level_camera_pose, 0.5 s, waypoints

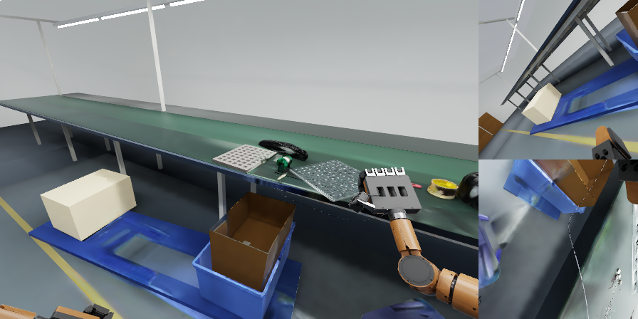R 450 460 729, -3 79 61, -65 44 -61, 22, tips -96 -80 142, -89 -103 141, -63 -118 138, -37 -90 43, -19 -109 34. L -498 783 492, -27 38 88, 96 7 26, 151, tips -94 46 167, -183 208 115, -159 231 111, -37 91 42, -18 109 35. Base. Camera 491, 0 40 92, 100 1 0
R612615432497579561435544439022t500500500i500500500m500500500r500500500l500500500 L375696373473538588596507526151t500500500i500500500m500500500r500500500l500500500 B500500500

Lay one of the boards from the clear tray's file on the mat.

R647616418497595532438524425020i500500499m500499500l500500501 Ll500500499 B500500499
